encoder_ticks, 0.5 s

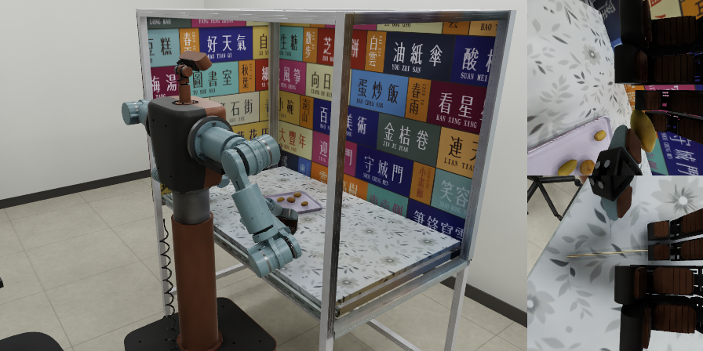R joints 101 -60 11 119 -33 -57 -119, 230 -189 24, -45 -14 -88, -88 -7 47, 38, tips -73 -73 108, -78 -120 115, -56 -133 113, -14 -82 62, 5 -92 53. L joints -89 -100 -89 81 -140 -41 -22, 536 184 173, 48 -13 -87, 87 0 49, 13, tips -69 84 97, -73 117 109, -43 108 98, -12 83 62, 8 92 53. Camera -723 -1440 851, 56 76 -34, 81 -59 0
3192,1361,2174,3402,1676,1404,698,38,-73,-73,108,-78,-120,115,-56,-133,113,-14,-82,62,5,-92,53,1039,914,1032,2971,451,1582,1798,13,-69,84,97,-73,117,109,-43,108,98,-12,83,62,8,92,53

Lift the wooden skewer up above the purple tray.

3183,1369,2174,3406,1668,1407,701,40,-72,-74,107,-78,-120,115,-56,-134,113,-14,-81,62,5,-92,53,1038,914,1035,2971,452,1582,1797,11,-69,84,97,-73,117,109,-43,107,97,-12,82,61,8,92,53
